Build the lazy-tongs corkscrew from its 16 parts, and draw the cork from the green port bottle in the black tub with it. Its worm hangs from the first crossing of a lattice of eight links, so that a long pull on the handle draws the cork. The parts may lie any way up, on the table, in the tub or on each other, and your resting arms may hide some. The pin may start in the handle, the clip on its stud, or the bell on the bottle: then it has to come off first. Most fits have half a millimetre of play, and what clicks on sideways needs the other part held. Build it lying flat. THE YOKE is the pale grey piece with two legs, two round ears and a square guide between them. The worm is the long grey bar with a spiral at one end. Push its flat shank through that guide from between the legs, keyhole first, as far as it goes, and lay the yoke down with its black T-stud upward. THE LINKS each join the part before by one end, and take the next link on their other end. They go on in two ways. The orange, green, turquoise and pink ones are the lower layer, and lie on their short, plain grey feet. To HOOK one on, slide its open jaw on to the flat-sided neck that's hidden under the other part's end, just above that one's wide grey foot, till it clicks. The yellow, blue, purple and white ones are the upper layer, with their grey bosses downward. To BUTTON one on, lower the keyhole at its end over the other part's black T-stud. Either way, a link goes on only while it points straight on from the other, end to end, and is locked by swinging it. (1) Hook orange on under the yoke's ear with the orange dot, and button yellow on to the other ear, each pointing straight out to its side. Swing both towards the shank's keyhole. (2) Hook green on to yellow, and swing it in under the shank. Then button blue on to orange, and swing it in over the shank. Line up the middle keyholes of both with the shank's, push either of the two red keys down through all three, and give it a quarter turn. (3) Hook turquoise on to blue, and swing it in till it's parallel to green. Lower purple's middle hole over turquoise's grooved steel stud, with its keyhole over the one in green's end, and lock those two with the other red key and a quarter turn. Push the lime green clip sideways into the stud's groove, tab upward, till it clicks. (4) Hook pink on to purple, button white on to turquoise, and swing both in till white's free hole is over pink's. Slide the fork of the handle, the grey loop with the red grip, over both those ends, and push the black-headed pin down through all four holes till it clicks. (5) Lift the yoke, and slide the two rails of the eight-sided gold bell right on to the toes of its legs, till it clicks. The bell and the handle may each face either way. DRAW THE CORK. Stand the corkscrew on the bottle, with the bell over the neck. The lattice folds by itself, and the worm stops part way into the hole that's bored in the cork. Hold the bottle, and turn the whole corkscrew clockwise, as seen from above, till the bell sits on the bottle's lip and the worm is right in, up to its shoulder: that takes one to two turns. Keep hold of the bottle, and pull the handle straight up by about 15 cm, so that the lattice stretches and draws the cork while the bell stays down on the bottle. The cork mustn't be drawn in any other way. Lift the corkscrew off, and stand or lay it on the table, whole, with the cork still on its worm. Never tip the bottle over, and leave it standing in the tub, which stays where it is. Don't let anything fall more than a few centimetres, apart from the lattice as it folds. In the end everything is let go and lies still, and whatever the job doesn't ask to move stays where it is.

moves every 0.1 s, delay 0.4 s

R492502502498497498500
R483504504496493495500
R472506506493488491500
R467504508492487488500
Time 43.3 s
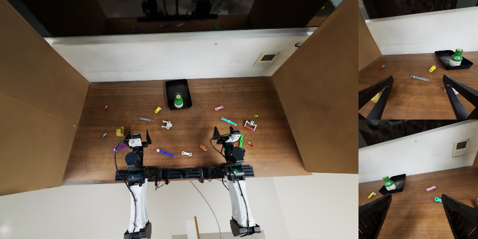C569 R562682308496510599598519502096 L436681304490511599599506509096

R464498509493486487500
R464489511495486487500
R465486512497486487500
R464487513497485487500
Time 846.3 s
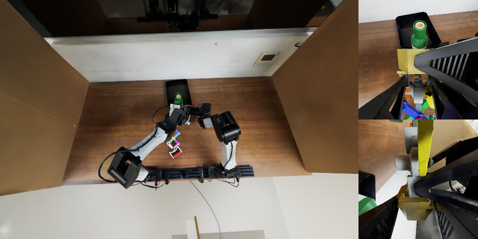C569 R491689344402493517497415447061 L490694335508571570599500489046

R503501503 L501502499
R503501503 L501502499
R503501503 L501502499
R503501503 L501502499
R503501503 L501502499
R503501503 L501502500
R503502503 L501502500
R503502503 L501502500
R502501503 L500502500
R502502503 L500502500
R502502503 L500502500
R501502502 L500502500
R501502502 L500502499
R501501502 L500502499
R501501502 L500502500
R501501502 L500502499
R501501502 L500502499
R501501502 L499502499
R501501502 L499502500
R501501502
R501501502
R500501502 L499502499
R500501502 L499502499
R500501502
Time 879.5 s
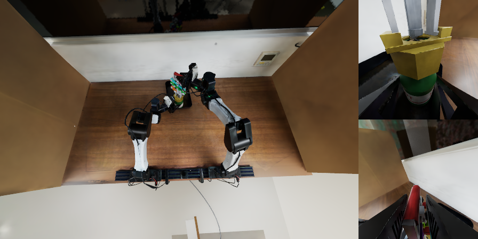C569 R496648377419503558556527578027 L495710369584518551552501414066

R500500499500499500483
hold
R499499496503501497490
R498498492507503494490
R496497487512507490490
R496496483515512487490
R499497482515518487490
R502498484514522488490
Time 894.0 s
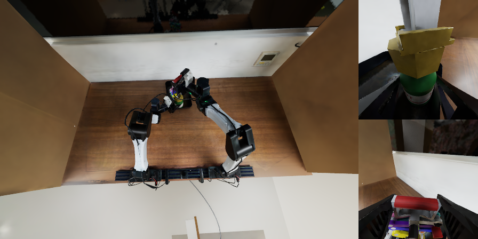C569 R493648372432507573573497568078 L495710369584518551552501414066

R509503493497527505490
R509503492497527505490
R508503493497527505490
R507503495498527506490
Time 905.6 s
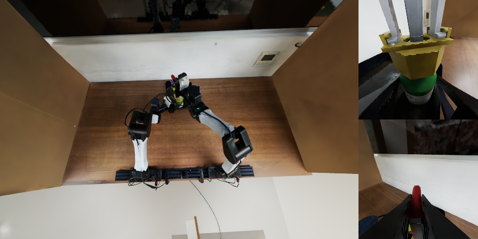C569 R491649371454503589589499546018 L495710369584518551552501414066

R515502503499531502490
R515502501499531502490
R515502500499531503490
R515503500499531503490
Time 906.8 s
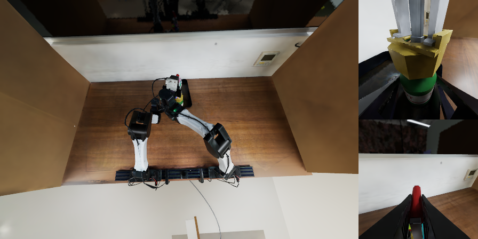C569 R494649372533503594594500467018 L495710369584518551552501414066

R503503499499502500540
R502503500499502500531
hold
hold
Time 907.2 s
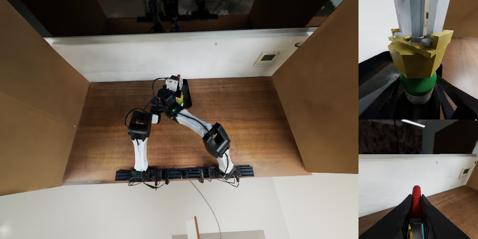C569 R496649371537503593593501463024 L495710369584518551552501414066

hold
hold
hold
R495498487500498500536
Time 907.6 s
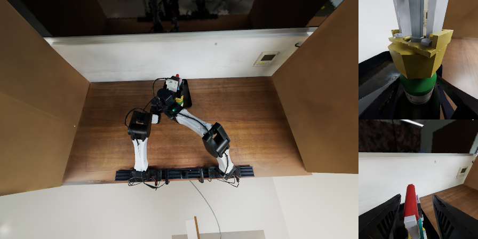C569 R496650371540504592592500460060 L495710369584518551552501414066

R490497474500497500536
R488496461500494500517
R491491454501492501500
R500482460502493503500
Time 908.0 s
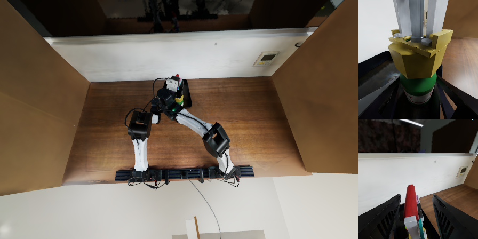C569 R496650371540504592592501460070 L495710369584518551552501414066

R511480473503489503500
R519485484503484502500
R520492490501478500500
R516494493501473498500
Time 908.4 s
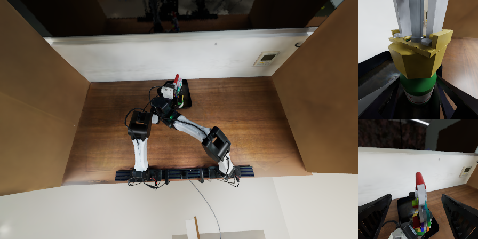C569 R489653360532505595595498468096 L495710369584518551552501414066

R515493495501471498500
R511493494502469498500
R509494493502468498500
R508495493502467498500
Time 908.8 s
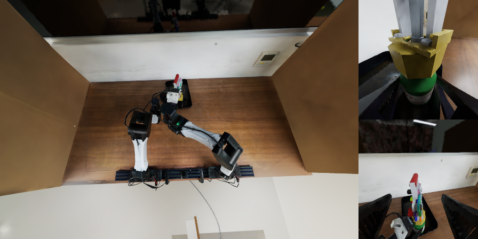C569 R494651354519504598598502481096 L495710369584518551552501414066

R508496492502467497500
R507495492503467498500
R506496491503466498500
R506497490503465497500
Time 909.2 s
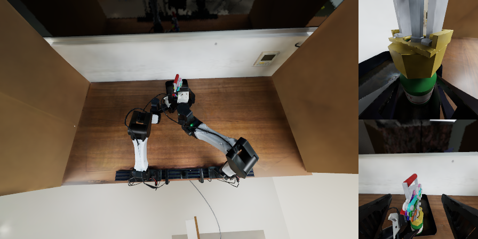C569 R500650354493504600600503506096 L495710369584518551552501414066

R505498489504465497500
R504498488504464497500
R502499488504464497500
R501500490503464497500
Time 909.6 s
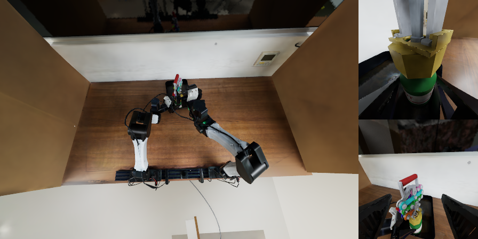C569 R506650356468505595595503532096 L495710369584518551552501414066

R499500493503464497500
R499498497504464497500
R499497497504465498500
R500497496504466498500
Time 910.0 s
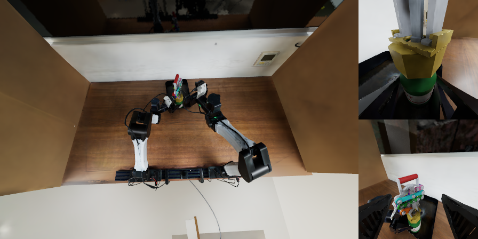C569 R511650358443504582582504557096 L495710369584518551552501414066

R498498492504474498500
R499498491504477498500
R500497492504479499500
R503497497504481499500
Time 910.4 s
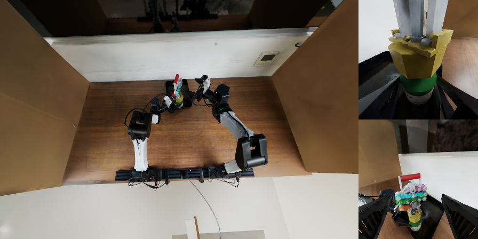C569 R513650362422504562562504578096 L495710369584518551552501414066

R505499497503483499500
R505499497504484499500
R505498497504484499500
R505499497504485499500
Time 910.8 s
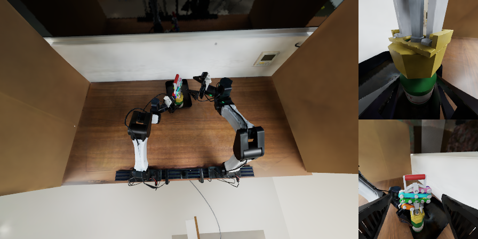C569 R513650363411504545545504589096 L495710369584518551552501414066

R505499495504489499500
R504498493504493499500
R504497493504495499500
R504497495504497500500
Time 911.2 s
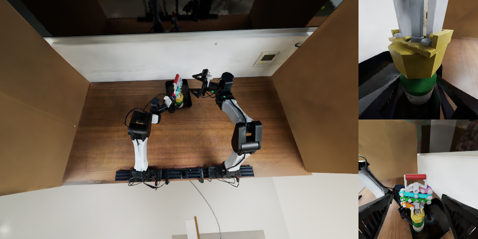C569 R514651365405504532532504595096 L495710369584518551552501414066

R505497496504497500500
R504498497503498500500
R503499498
hold
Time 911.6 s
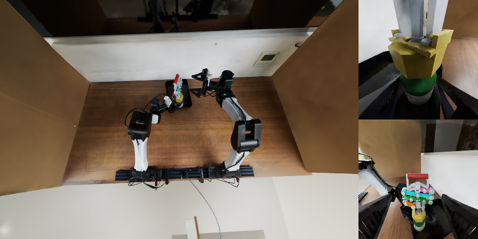C569 R514651365404504526526504596096 L495710369584518551552501414066

hold
hold
hold
R487498503500502498500
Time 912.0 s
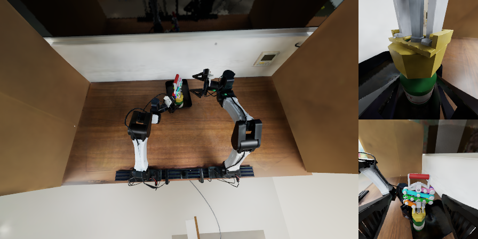C569 R515650364403503524524502597096 L495710369584518551552501414066

R474497506499503496500
R463495511500504495500
R456495513502505494500
R461501514501506494500
R473505514500506495500
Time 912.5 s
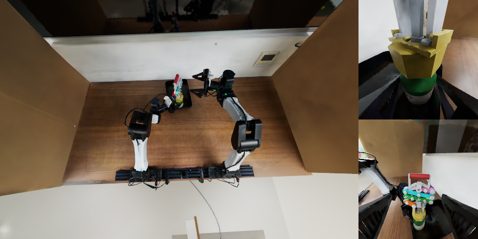C569 R514650364403505524524503597096 L495710369584518551552501414066

R479506514500506497500
R481506512500505498500
R480506510499504499500
R481505508498503499500
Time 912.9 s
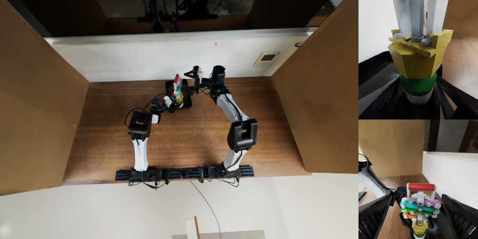C569 R502648366404509525525501597096 L495710369584518551552501414066

R484504507498503499500
R487503506
R488504505
R487505505497502499500
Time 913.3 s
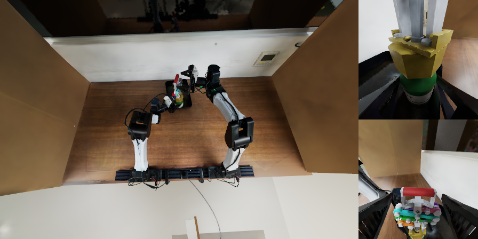C569 R497649368404511527527499596096 L495710369584518551552501414066

R486506505497501499500
R487506504497501500500
R490506503497502500500
R492505503497502500500
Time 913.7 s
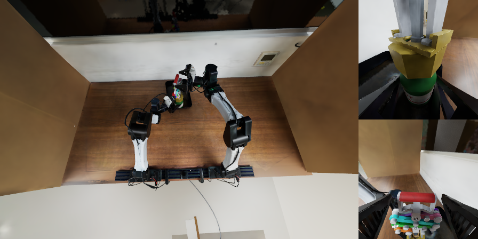C569 R494648370405511528528498596096 L495710369584518551552501414066

R494504502497502500500
R494504502497501500500
R494504502497501500500
R494504502497501500500
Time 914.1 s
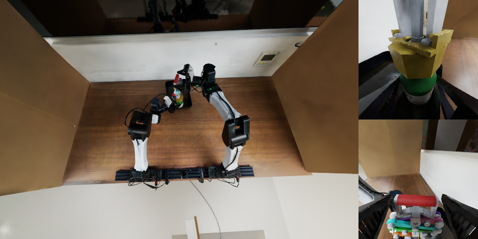C569 R492649370405511528528498596096 L495710369584518551552501414066

R494503501
R496501501
hold
hold
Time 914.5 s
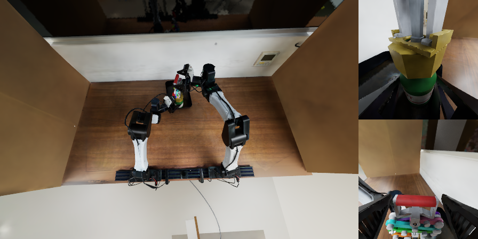C569 R492650371405511528528499596096 L495710369584518551552501414066

hold
hold
R501501500500500500460
R501501500500500500460
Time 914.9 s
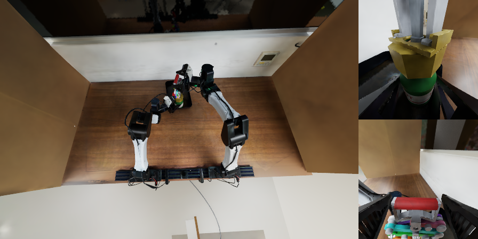C569 R490650371405511529529500596096 L495710369584518551552501414066

R500501500500500500460
R500501500500500500460
R500501500500500500460
hold
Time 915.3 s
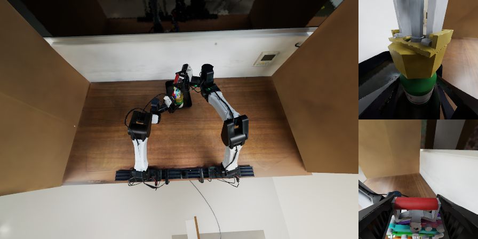C569 R490650371405512529529500596076 L495710369584518551552501414066

R504499498501504502490
R507498496502508505490
R509501494500515506490
R511499492498521506490
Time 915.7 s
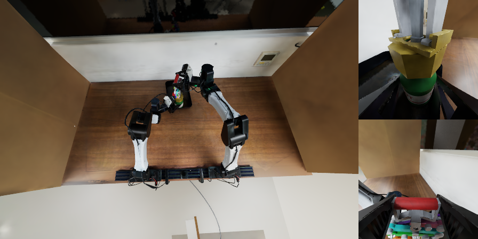C569 R490650371405512529529500596076 L495710369584518551552501414066

R510499496497525505490
R509500498496527504490
R508500500496528503490
R508500500497529502490
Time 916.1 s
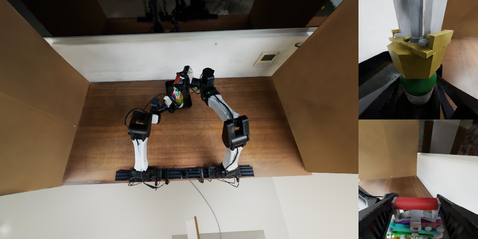C569 R491650371407505537537496593076 L495710369584518551552501414066

R508501500497529502490
R508501500497529502490
R509501499497529502490
R510501498498529502490
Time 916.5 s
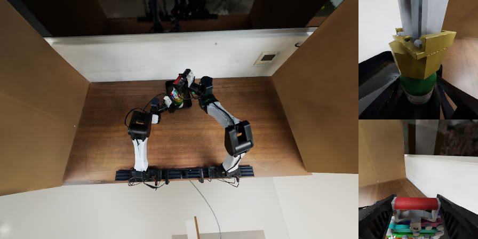C569 R492649370419502559559498581076 L495710369584518551552501414066

R511502497498529502490
R511502497498529502490
R511502496498528503490
R511502495498528503490
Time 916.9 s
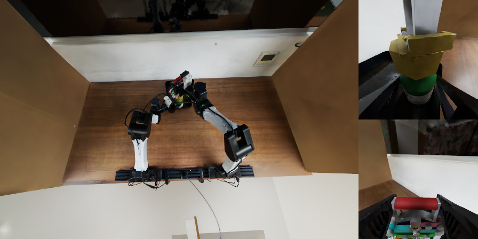C569 R492649372439502579579499561076 L495710369584518551552501414066

R510503495498528503490
R509502496498528503490
R506503498498528502490
R506503498498528502490
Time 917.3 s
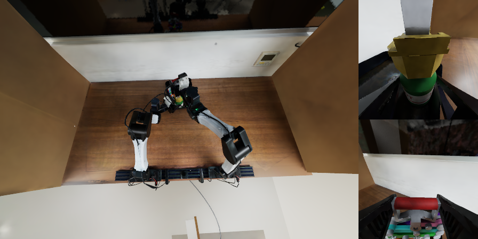C569 R493649372464502593593499536076 L495710369584518551552501414066

R505503497499528502490
R505503496499528503490
R505503495499528502490
R505503494499528502490
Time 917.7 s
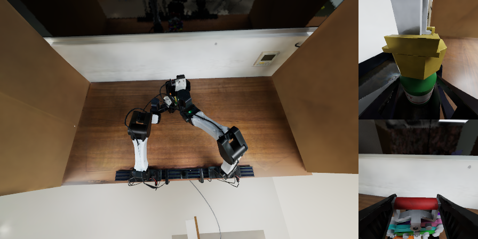C569 R495649372490503600600499510076 L495710369584518551552501414066

R504503493500524502490
R503503493500521502490
R502503493500514502490
R500503494501508502490
